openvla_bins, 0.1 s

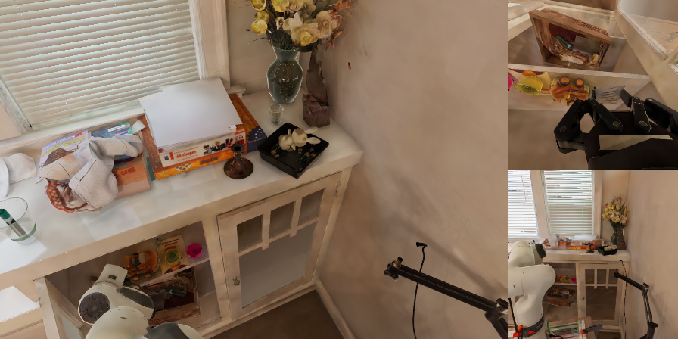R -475 398 1089, -28 21 94, -86 38 -35, 62. Camera 749, 0 -69 -72

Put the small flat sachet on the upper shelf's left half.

127 128 131 128 128 128 65
